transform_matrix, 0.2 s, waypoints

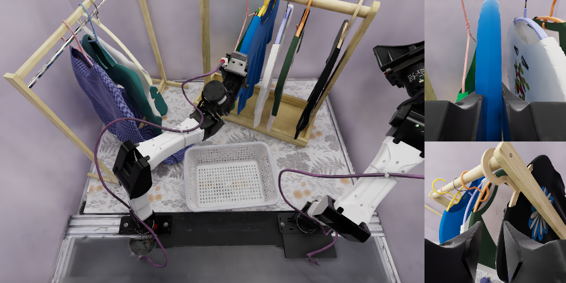R 285 -377 564, 100 1 8, 6 -76 -65, 29. L 411 -63 441, 85 -39 36, -41 -91 -4, 14. Camera -191 30 943, 52 2 -86, 0 -100 -2
right matrix: -0.056 0.055 0.997 0.285 -0.649 -0.761 0.006 -0.377 0.759 -0.647 0.078 0.564; gripper: 0.029
left matrix: -0.345 -0.407 0.846 0.411 0.112 -0.913 -0.393 -0.063 0.932 -0.041 0.360 0.441; gripper: 0.014

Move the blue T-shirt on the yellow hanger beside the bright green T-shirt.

right gripper: 0.030
left matrix: -0.343 -0.411 0.845 0.425 0.102 -0.910 -0.401 -0.073 0.934 -0.051 0.354 0.418; gripper: 0.000
